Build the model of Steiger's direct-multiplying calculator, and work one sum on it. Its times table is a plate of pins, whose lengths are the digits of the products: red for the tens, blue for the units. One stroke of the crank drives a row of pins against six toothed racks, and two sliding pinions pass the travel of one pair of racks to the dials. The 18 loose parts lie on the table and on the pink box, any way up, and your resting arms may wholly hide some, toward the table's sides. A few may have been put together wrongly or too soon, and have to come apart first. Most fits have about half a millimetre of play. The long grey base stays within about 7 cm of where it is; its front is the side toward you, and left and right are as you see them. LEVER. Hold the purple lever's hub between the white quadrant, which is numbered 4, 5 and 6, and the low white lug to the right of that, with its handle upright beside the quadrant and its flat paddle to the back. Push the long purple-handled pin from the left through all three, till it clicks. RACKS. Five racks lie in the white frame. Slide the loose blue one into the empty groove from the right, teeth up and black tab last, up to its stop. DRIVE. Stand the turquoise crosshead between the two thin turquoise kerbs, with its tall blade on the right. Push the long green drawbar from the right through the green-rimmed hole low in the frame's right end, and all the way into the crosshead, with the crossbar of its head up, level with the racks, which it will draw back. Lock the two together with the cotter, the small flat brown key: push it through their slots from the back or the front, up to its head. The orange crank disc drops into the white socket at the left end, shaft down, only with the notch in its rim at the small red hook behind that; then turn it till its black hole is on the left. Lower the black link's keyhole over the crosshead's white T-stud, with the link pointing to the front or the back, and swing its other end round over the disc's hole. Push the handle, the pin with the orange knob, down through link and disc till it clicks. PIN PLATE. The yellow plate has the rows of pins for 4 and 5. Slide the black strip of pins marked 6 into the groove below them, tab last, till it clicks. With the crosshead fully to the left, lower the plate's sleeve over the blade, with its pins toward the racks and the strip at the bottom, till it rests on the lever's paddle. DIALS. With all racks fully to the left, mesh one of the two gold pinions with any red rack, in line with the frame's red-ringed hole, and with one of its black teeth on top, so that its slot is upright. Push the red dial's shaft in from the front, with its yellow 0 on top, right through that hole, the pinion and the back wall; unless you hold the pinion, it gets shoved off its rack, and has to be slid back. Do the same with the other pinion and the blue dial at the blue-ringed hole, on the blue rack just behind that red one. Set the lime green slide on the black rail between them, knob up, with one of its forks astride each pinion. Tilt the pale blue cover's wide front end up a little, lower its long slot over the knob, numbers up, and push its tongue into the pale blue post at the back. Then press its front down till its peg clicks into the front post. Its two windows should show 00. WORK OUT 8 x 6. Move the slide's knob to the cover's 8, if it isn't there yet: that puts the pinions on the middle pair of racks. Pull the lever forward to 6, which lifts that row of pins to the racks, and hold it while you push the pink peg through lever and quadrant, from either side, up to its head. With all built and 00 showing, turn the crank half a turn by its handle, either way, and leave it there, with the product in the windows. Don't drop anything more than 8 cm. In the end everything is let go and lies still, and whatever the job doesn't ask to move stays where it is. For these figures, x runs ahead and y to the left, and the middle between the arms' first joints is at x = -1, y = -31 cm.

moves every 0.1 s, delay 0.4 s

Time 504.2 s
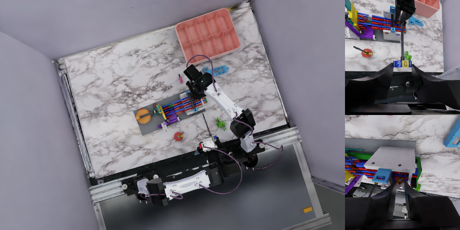C586 R530844295486599495591515538022 L546816243486552584588468534050

L515528518504500504490
L514516524504500503490
L511508526504500503490
L503501524503499503490
